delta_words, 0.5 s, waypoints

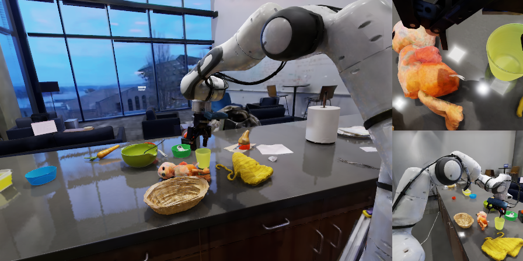R -5 309 843, -12 99 -12, 65 17 74, 88. Camera 424, -1 26 97, 100 6 0

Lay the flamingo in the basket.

R left 77 up 3 near 50 tipnear 2 ccw 21 close 1
